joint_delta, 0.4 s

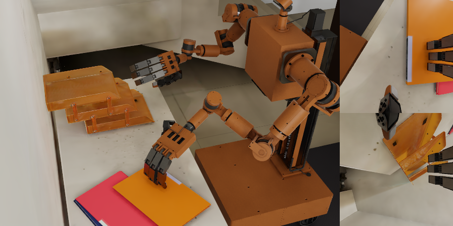R joints 101 -55 -95 -98 -45 -34 33, 570 -344 120, 60 -44 -67, -71 10 -70, 114, tips -129 -30 147, -227 -162 111, -203 -195 108, -176 -221 96. L joints -128 -89 -44 87 43 -87 114, 634 207 56, -24 -31 -92, 19 92 -35, 115, tips -132 41 142, -209 171 107, -185 201 99, -153 225 96. Torso joints 473. Base. Head 0 42. Camera 1027 1544 1374, -23 -76 -61, -96 29 0

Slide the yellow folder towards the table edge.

Rt500500500i500500500m500500500r501500500 L572446581580627327484499t500499500i500500497m499500497r499500496 B500500500 E500499
